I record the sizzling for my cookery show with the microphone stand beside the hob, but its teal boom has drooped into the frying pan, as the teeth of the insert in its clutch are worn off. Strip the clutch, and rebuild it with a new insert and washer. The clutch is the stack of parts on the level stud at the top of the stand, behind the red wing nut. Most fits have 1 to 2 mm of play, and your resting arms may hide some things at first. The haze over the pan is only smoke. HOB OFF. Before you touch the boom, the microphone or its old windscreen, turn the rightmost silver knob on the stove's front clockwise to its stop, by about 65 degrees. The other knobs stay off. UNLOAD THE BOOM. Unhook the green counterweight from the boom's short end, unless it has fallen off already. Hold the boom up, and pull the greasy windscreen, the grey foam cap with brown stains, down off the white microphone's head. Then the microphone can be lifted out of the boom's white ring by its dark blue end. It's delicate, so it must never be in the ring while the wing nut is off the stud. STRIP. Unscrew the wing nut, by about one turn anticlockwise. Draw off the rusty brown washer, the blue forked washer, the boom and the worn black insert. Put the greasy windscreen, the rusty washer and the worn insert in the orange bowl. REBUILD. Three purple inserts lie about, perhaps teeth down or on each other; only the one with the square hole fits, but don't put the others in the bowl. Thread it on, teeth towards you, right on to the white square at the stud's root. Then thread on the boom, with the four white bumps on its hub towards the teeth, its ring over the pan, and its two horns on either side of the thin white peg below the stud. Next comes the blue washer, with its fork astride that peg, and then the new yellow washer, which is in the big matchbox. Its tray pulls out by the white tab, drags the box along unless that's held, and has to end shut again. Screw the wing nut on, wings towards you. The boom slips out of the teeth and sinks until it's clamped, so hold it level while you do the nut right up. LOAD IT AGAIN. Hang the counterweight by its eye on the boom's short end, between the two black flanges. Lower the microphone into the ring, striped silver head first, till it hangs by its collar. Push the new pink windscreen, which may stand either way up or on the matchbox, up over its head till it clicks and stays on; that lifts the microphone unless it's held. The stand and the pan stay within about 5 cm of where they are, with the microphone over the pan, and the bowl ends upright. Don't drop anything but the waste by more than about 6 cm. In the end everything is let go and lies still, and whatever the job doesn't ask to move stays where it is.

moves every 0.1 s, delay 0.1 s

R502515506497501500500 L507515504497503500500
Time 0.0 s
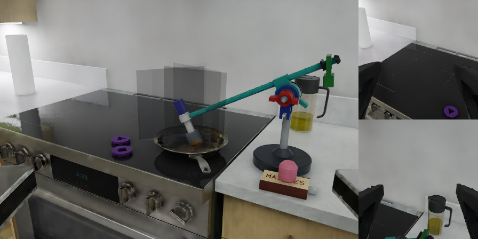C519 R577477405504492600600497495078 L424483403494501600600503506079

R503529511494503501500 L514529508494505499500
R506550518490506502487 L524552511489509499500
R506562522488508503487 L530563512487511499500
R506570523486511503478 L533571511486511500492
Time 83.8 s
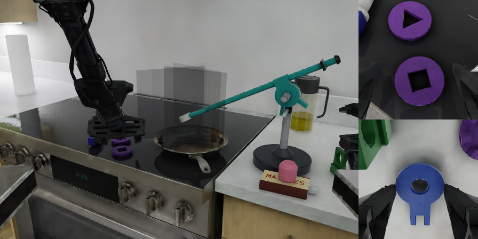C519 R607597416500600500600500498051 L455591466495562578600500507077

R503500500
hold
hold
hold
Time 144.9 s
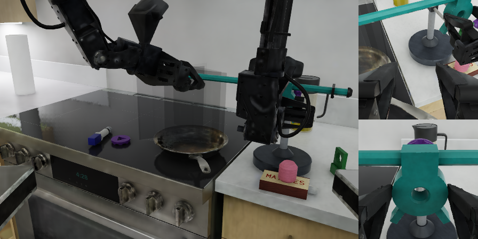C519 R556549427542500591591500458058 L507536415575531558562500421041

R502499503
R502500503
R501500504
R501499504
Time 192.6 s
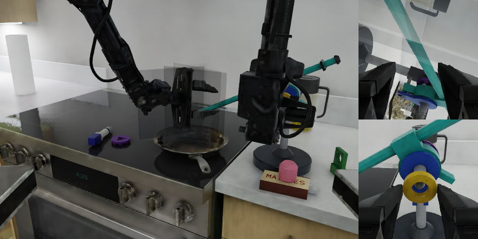C519 R557549429542499591591500458036 L522557453579521558502405531045

R501501504
R501500504
R500500505
R500500505
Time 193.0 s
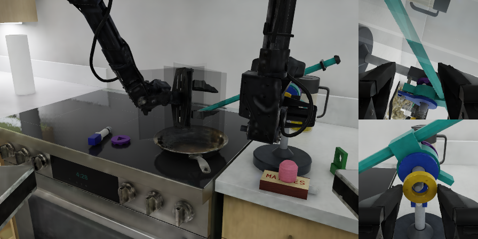C519 R558549429542499591591499458036 L522557453579521558502405531045

R500500505
R501500506
R500500507
R500500507
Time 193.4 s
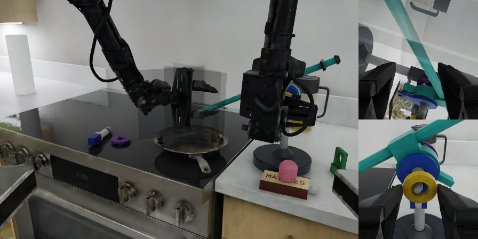C519 R558549430542500591591499458036 L522557453579521558502405531045

R502500508
R504501510
R503501508
R504500508
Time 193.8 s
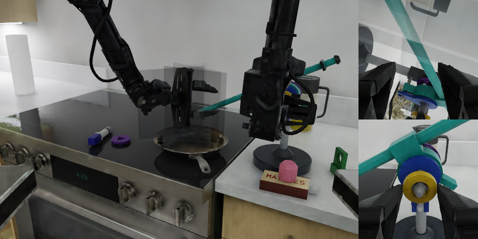C519 R559549432542500591591500458036 L522557453579521558502405531045

R504501508
R504501509
R504501509
R504500510
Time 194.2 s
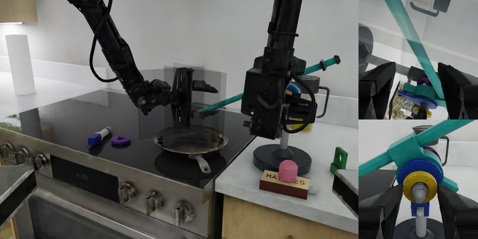C519 R560549434542500591591500458036 L522557453579521558502405531045

R505501509
R503501507
R502501505
R501501503
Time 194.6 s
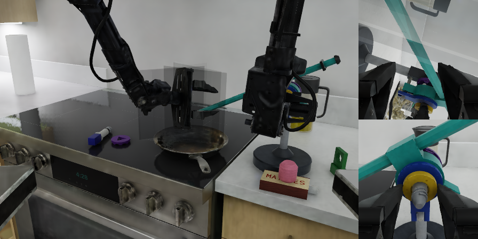C519 R560549436542500591591500458036 L522557453579521558502405531045

R501501503
R501502503
R500501503
R501501502
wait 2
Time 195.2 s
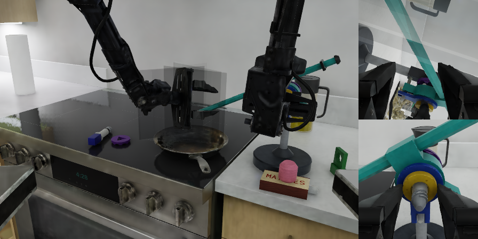C519 R561549437542500591591500458036 L522557453579521558503405531045

hold
hold
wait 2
R499501500499500500518 L510500508
R500501499499500500518 L520503515
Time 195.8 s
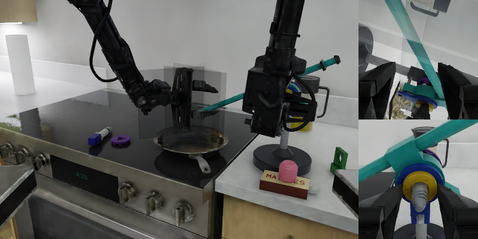C519 R561549437542499591591500458040 L522556454579521558503405531045

R499501500500500500513 L524507516
L526513511
R493501487 L524514509
R486500473 L521514509
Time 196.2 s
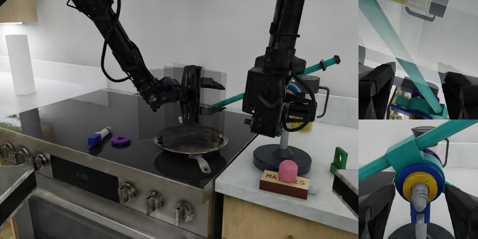C519 R561549436543499590590500457053 L529557460578520559502405530045

R485507468489493492500 L514512505499501500478
R489514470478486483500 L508510501499501500478
R507522476466480474500 L505507499499500500487
R519526480458476469500 L504506498
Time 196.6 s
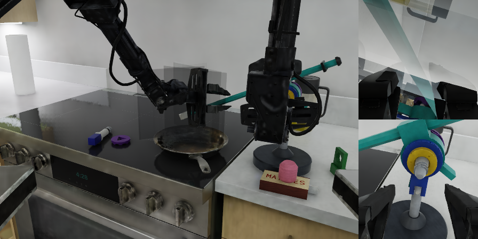C519 R557554426531513594593473474053 L531558462579520558502405530025

R541528486455475467500 L504499498501501501500
R556528488454474466500 L503491499503502503500
R569526488455474467500 L502485500504502504500
R572524488455473468500 L501477501505502503500
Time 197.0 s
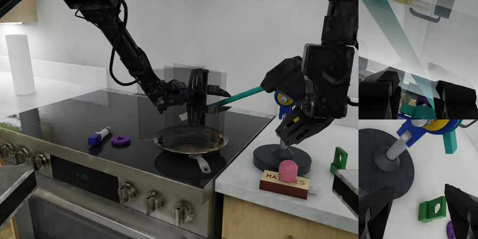C519 R575564423518554582569433528053 L531558461579522558506404529025

R573521488456470471500 L501473501506502503500
R573517493457469474500 L500474501507501504500
R574513496461467479500 L501475499507502504500
R575510497463467484500 L501475499506502504500
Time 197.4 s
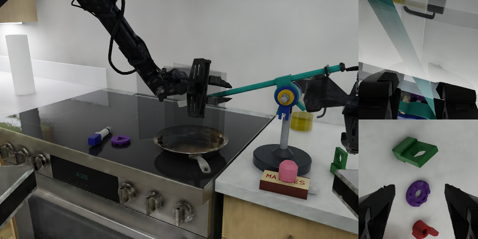C519 R601572421517584552522445581053 L532551462579522557511403522024

R579512495465463488500 L502474499506501504500
R577515494466461494500 L503474498507501504500
R571517496471462501500 L503476498507501503500
R565518497473460504500 L504477498506502503500
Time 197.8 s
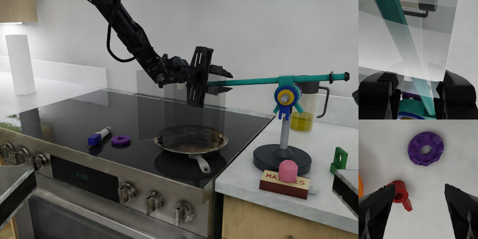C519 R628577421511597522468483593053 L532544462579521558516402515024

R551520496478464506500 L503483498504501502500
R540520495482470507500 L503488498
R522520497490483505500 L503491499
R510520499496493502500 L502494499
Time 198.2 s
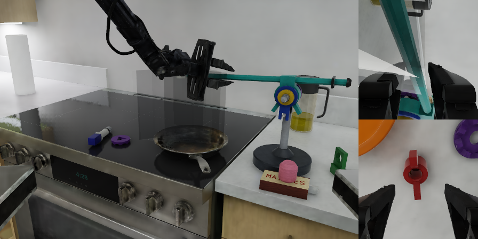C519 R643585419500600501435500576053 L532542462579522558518402512024

R504511501 L503494498
R502503502 L502493499
R502498502 L501495499
R502497502 L502497499
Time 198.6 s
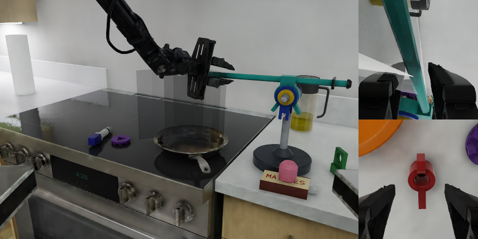C519 R644588420500600500434500575053 L532540462579521558517402512024

R501498501 L502499499
R501498501
R501498501
hold
hold
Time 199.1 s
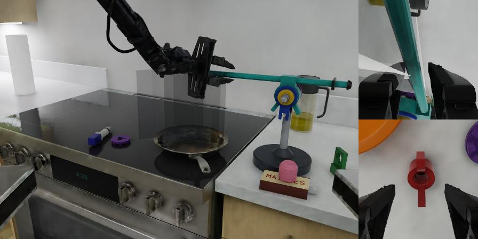C519 R644588420500600500434500575053 L533540461579521558517402512024

hold
R501498501
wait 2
R500505501500499500500
R499510502500498501500
R500517501
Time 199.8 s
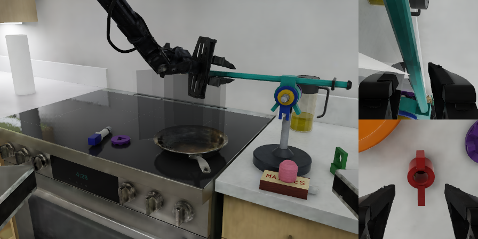C519 R644589420500600500433500574053 L533540461579521558517402512024

R500520501
R500520500
R500519500
R499516500
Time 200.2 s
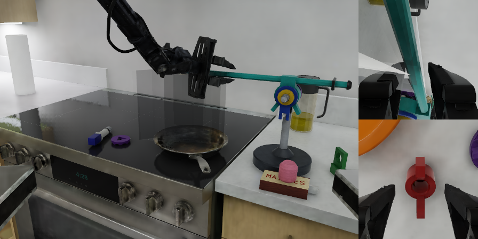C519 R645595420500600500433500574053 L533540461579521558517402512024

R500513500
R500507501
R499504500
R499503499
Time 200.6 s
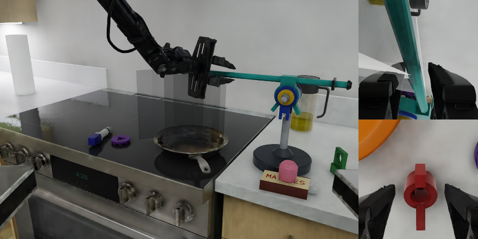C519 R645598420500600500433500574053 L533540461579521558517402512024

R499503500
R499503499
R499502499
hold
hold
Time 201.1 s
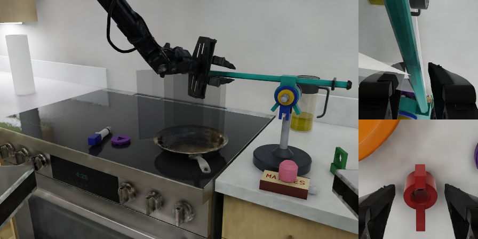C519 R644598420500600500433500574053 L533540461579521558518402511024

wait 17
R500500500500499499466
R501499501500499499466
R500500500500500500479
R500500499500500500487
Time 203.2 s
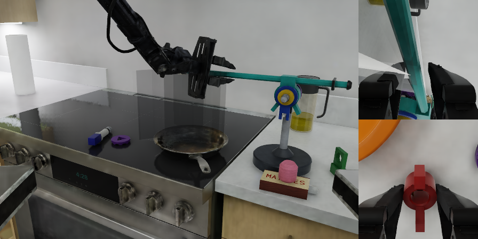C519 R645598420500600500433500574033 L533540461579521558518402511024

R499501499499500500487
R500500500500500500487
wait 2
R499488500
R499477500
R485465501508500495490
R472458505517500489490
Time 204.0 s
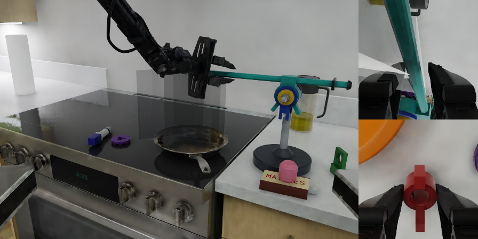C519 R643594419500600501433500574033 L533540461579521558518402511024

R451459508525499485490
R435463508529499484490
R426468505530499483490
R424471504529500483490
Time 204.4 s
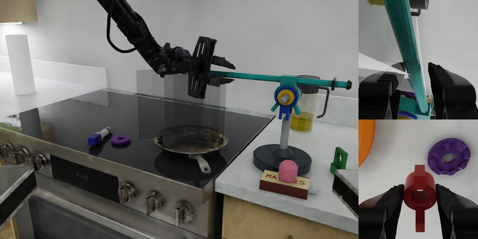C519 R623582421518593533431488571033 L533540461579521558518402511024

R426472501527500484490
R426472498526501485490
R427471497527500485490
R428470496527499485490
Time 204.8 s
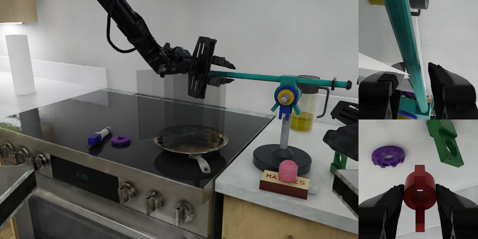C519 R596572422532572562428477565033 L533540461579521558518402511024

R429471494527499485490
R429473492527498484490
R434473492528498484490
R439472494530498483490
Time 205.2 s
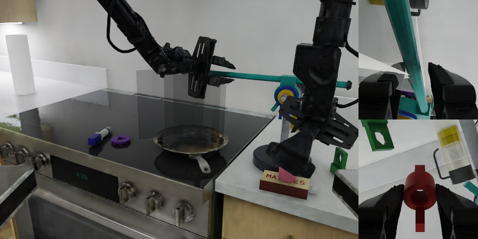C519 R570561421539540583421469553033 L533540461579521558518402511024

R452474501528500485490
R462477504526500487490
R478484506519501490490
R489488508514501492490
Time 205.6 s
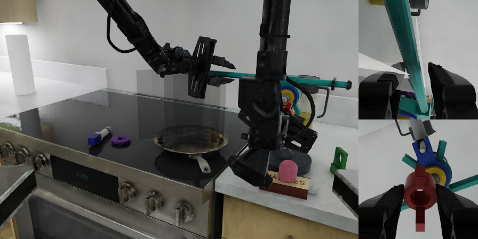C519 R555553422542507590416465542033 L533540461579521558518402511024

R498492508507500495490
R503495509503500497490
R507495508
R509494508
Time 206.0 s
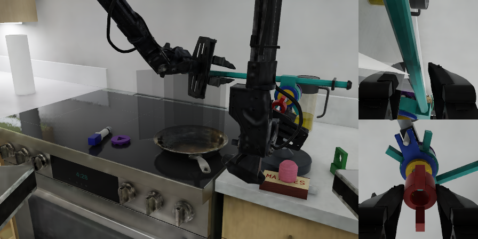C519 R554551425542501591415466540033 L533540461579521558518402511024

R506495505
R503495503
R501495501
R500495500
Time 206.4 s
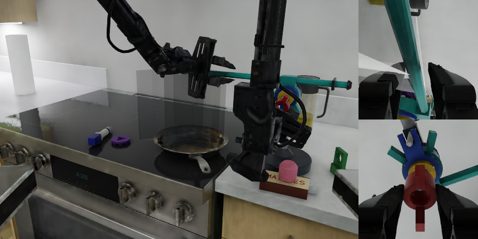C519 R556551427543501591415467540033 L533540461579521558518402511024

R501496500
R500495500
R500496500
R500498500
hold
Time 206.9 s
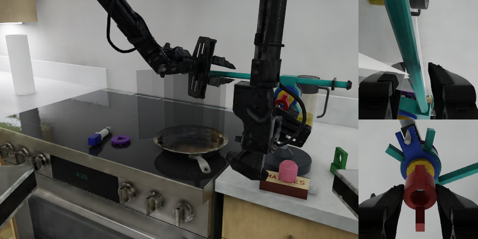C519 R555550427542500591415466540033 L533540461579521558518402511024

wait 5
R501500500
R501499501
hold
R501498502
hold
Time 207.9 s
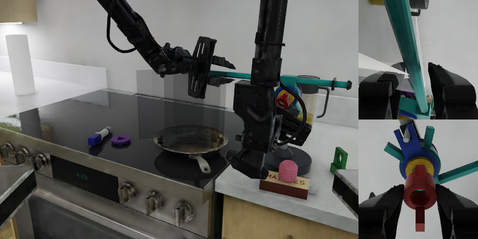C519 R556550427543499591415466540033 L533540461579521558518402511024

R501499501
R501499501
hold
R501500501
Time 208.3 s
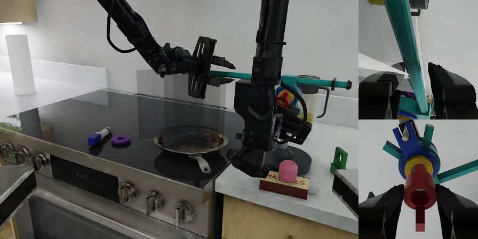C519 R556549428543499590415466540033 L533540461579521558518402511024

R501500501
R501500501500500501490
R501500501
R501500501
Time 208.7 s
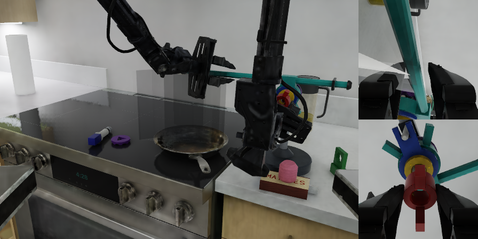C519 R556549428543499590415466540033 L533540461579521558518402511024

R502501502
R502501503
R502501503
R501500503
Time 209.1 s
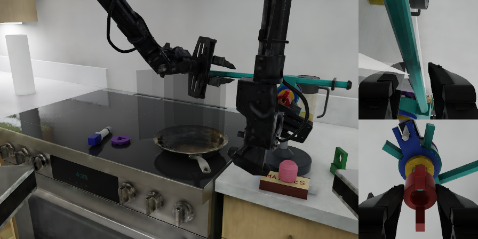C519 R557549429543499590415466540033 L533540461579521558518402511024

R501500503
R501500504
R500500504
R501501505
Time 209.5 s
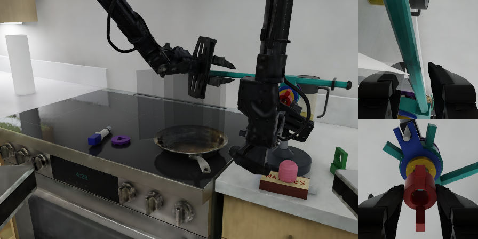C519 R558549429543499590415466540033 L533540461579521558518402511024

R500500506
R501501506
R502501506
R503501507
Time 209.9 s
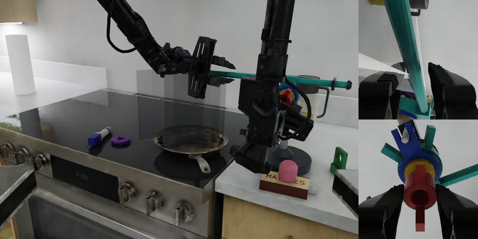C519 R558549431542499591415466539033 L533540461579521558518402511024

R503501507
R503501507
R503501506
R502501505
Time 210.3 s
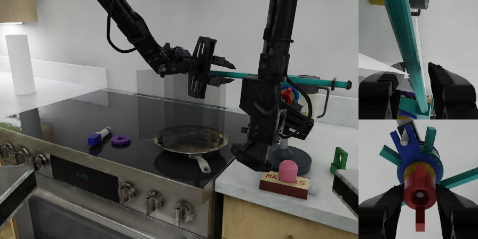C519 R559549433542500591415465539033 L533540461579521558518402511024

R502502505
R502501505
R502501505
R501501505
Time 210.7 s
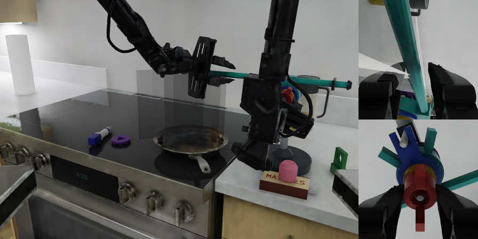C519 R559549434542500591415466540033 L533540461579521558518402511024

R501501505
R500500500
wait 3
R500500501510500520490
R500500502520500540490
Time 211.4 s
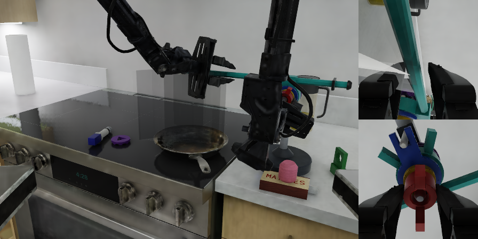C519 R559549434542500591418458538033 L533540461579521558517402511024

R500500502526500551490
R499500502527500554490
R499500502528499555490
R499500502527500555490
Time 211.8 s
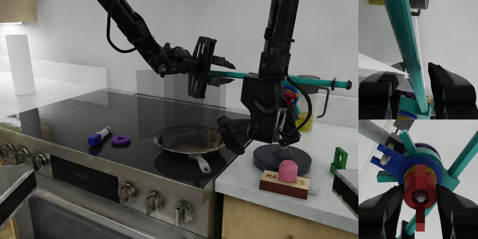C519 R560549434542500591467407515033 L533540461579521558518402511024

R499499502527500555490
R499499502527500554490
R500499502528500555490
R499499502528500554490
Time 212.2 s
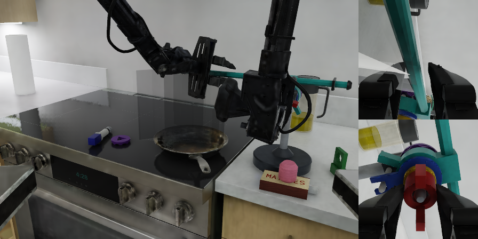C519 R560549434543500590536408483033 L533540461579521558518402511024

R500498502528500555490
R500498502528500554490
R500498502528500554490
R500498502528499554490
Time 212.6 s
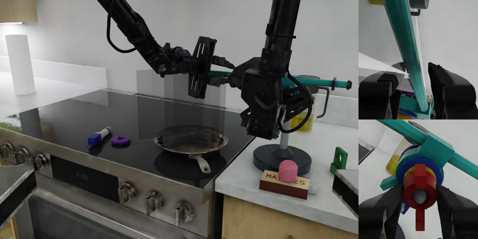C519 R560549435543500590584465459033 L533540461579521558518402511024

R500497502527499554490
R500498501527499554490
R499497502527499554490
R500498501527500554490
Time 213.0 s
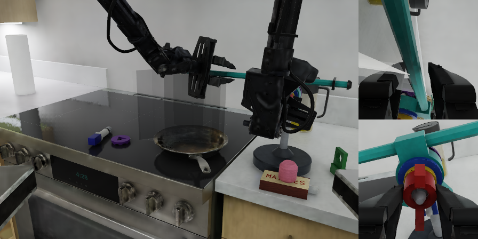C519 R560550435543500590582542461033 L533540461579521558518402511024

R501498502527500553490
R501498501527500553490
R502498501527500553490
R501498501527500552490
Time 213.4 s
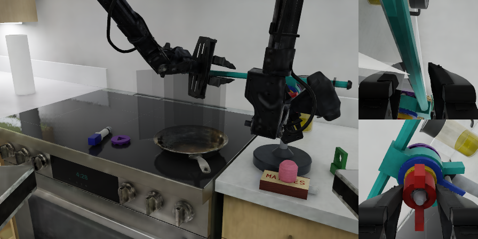C519 R560549436543501591529595485033 L533540461579521558518402511024

R501499501527500552490
R502498501527500552490
R501498501528500551490
R502499501528501551490
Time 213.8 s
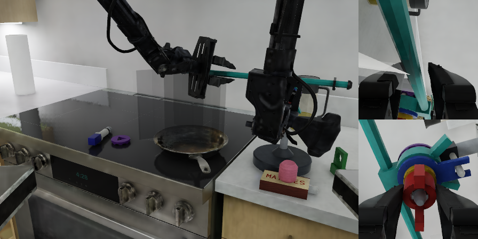C519 R560549436542501591460590517033 L533540461579521558518402511024

R502499501528501552490
R500500500500500500490
R500500500500500500490
R500500500502500504490
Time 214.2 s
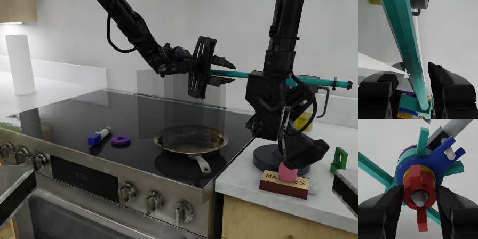C519 R560549436542501591437572528033 L533540461579521558518402511024

R500500500503500507490
hold
hold
R500500500501500501518 L499501500499500500522
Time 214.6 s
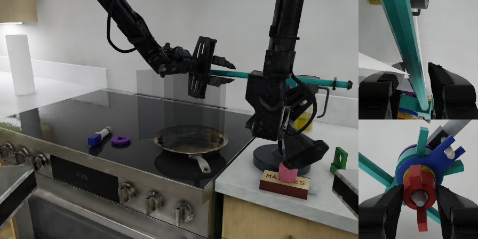C519 R560549436542501591434568530033 L533540461579521558518402511024

R500501500501500501518 L499500500500500500522
R500500500500500500514 L500500500500500500513
hold
hold
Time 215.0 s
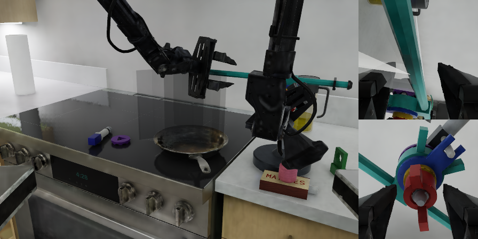C519 R560549436542501591432567531050 L533540461579521558517402512045

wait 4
R493501487 L490497491
R487500473 L477493485
R493509460490493483500 L467493480498498500500
R502517454480487466500 L460493482496496499500
